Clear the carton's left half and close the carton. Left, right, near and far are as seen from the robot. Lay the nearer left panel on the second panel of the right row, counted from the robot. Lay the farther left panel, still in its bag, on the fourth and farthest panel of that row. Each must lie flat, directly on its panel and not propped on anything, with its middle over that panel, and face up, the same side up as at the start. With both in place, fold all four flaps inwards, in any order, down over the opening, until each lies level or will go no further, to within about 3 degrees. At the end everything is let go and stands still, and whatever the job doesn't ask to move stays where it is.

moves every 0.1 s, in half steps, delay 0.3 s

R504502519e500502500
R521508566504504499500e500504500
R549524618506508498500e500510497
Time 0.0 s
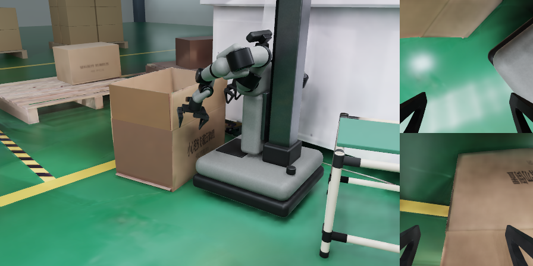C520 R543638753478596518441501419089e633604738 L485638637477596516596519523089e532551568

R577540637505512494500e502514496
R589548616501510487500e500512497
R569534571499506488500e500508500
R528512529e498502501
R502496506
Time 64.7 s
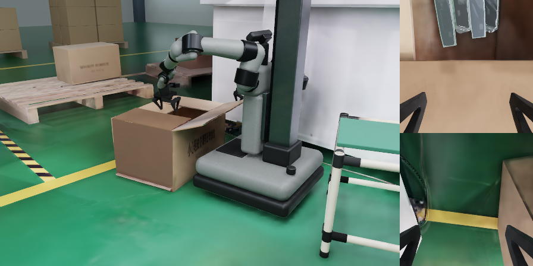C520 R562648781487597520435507424089e633606737 L458634691517595528585500447089e492544610

L521494400525502490500e554508404
L536492397527502490500e565510403
L550488399532502489500e578512406
L560480406533502491500e587514412
L570474416535502494500e595516420
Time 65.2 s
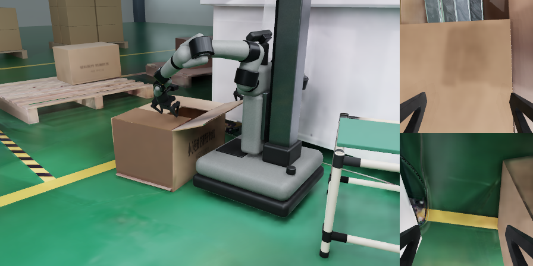C520 R562648781487597520435507424089e633606737 L462633669527585545584503445089e503545590

L579470428538502497500e602518433
L583472434538502497500e604518446
L581468445537500500500e604520459
L572460460536500506500e601520468
L564456473534500510500e592518477
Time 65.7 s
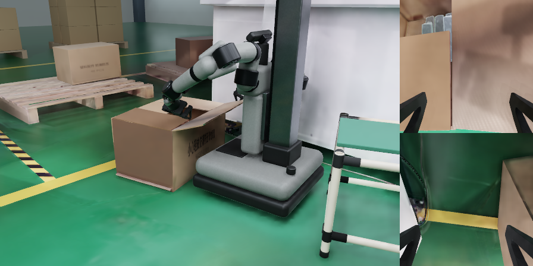C520 R562648781487597520435507424089e633606737 L482627650534565568582515444089e525549571

L565468477528500507500e579516487
L551474482522500506500e567512493
L539480489516500505500e548510497
L525490494511500505500e530506498
L512494499e514504499
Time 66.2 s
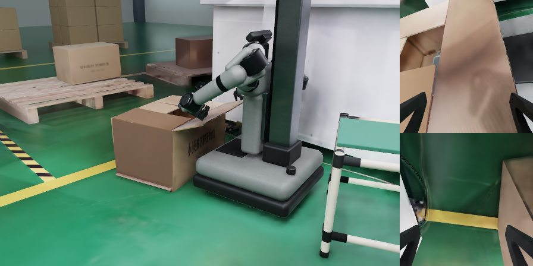C520 R562648781487597520435507424089e633606737 L498617643531545584580534451089e544553565

L504500499
hold
hold
hold
L505506496498500504500e509506499
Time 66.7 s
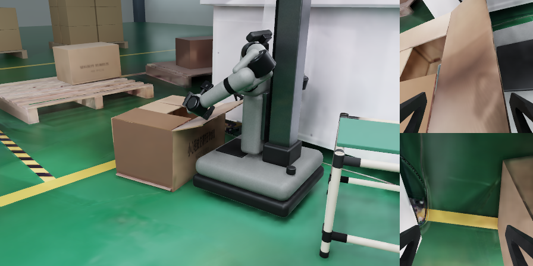C520 R562648781487597520435507424089e633606737 L501616642531542585580538453089e551555565

L510518490494500509500e532518496
L514530485490496517500e557540493
L513542483486494525500e578560495
L509548489488492528500e583578499
L503550498491492529500e577590503
L493546508494492529500e563592508
L487534512496494525500e544580510
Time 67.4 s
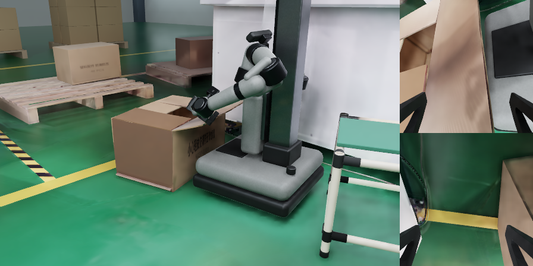C520 R562648781487597520435507424089e633606737 L505625638522554581574545450089e561563564

L487516512499496516500e526552508
L495506506499498506500e519538506
Le526544508
Le529550509
Le529552509
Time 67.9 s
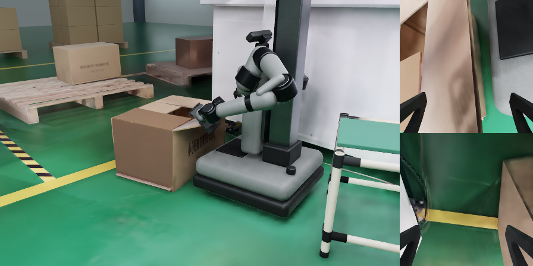C520 R562648781487597520435507424089e633606737 L504633640510560579568555451089e570575565

Le529552509
Le529552509
Le529552509
L493496498498498501500e497496500
L476488495494496502500e488484497
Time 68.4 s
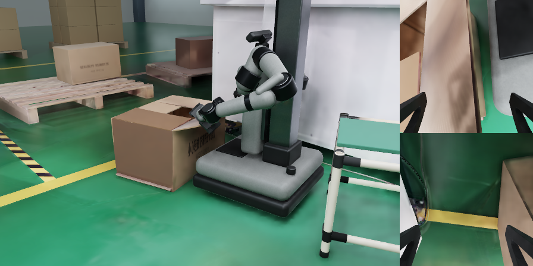C520 R562648781487597520435507424089e633606737 L504633640509560579568554451089e569573564

L451474491490492503500e475468493
L432462492487488502500e461454494
L421450501485486503500e449442495
L415444513482486503500e436434497
L408436530484486505500e424432501
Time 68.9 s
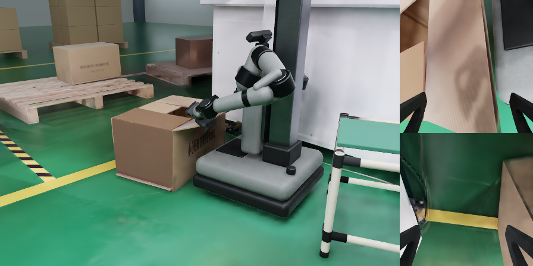C520 R562648781487597520435507424089e633606737 L495629638503566575570552452089e564568564

L414436548485490503500e413434506
L424442568486492501500e403438514
L437448586487494499500e398446520
L456456602492496499500e394454525
L474464610495498496500e395466529
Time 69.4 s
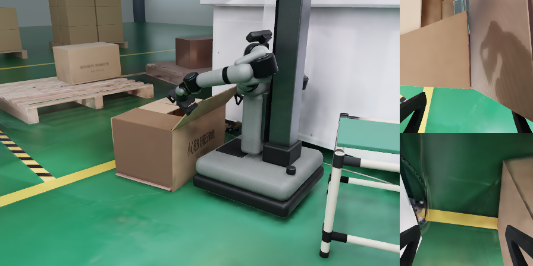C520 R562648781487597520435507424089e633606737 L471613645491576564574548453090e547553565

L490474609495500494500e399478532
L506482602497502492500e405488532
L514486594499502491500e415498533
L521494579499502491500e425504530
L520496562500502493500e442508525
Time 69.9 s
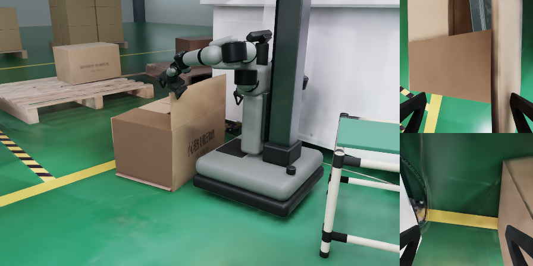C520 R562648781487597520435507424089e633606737 L463603671489580559576545453090e523545571

L520494547501502494500e457508519
L513500528e474506512
L507500512e489502505
L504500505
hold
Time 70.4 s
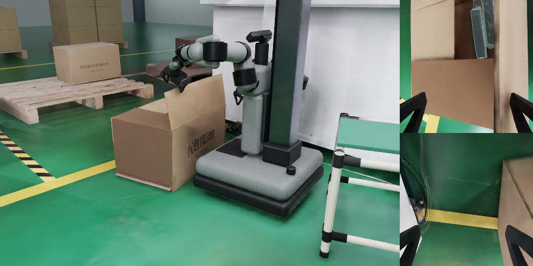C520 R562648781487597520435507424089e633606737 L467601685492581558578541452090e510545577

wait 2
L497500502e495502504
L489508508498500497500e483506510
L476514518495500496500e465512520
L466522528493500498500e449516532
L463534534489500498500e440522544
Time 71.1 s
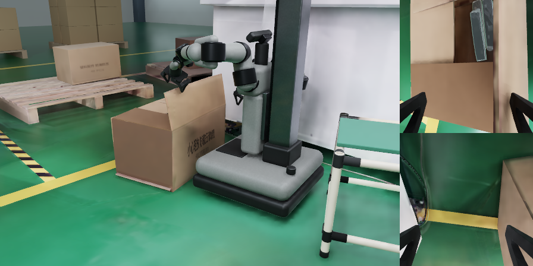C520 R562648781487597520435507424089e633606737 L466602686493581558578541452090e506546579

L460540544485498496500e431526558
L462544557484498495500e429528572
L468548568484500495500e430530584
L477550577484500495500e435532594
L486552582482500496500e443532601
